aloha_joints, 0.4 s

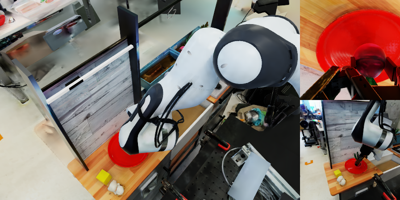R joints -11 53 21 -120 32 188 -69, 574 92 55, 26 22 -94, -60 80 2, 49. Camera 219 348 916, 43 -44 -79, -72 -70 0
[-0.190, 0.934, 0.367, -2.089, 0.567, 3.286, -1.205, 0.57]

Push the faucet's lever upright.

[-0.161, 0.979, 0.352, -2.033, 0.572, 3.304, -1.193, 0.11]
